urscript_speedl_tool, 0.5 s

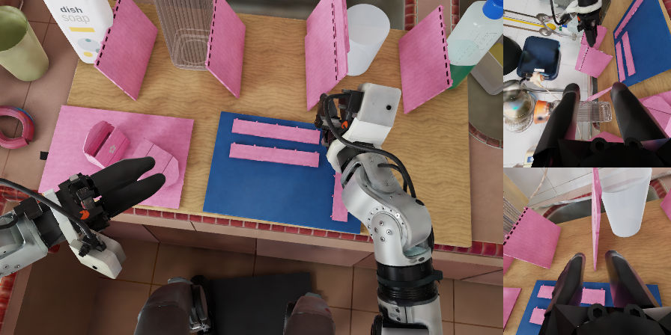R 114 598 303, -11 41 90, 94 33 -3, 20. L -126 541 177, 82 17 55, -3 97 -26, 34. Camera 698, 0 95 32, 100 0 0

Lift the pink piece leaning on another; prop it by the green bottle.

speedl(in_tool([0.008, 0.002, 0.085, -0.02, 0.01, -0.02]), a=5) # right
rq_move(184) # right
speedl(in_tool([0.000, 0.000, 0.000, 0.00, 0.00, 0.01]), a=5) # left
rq_move(137) # left
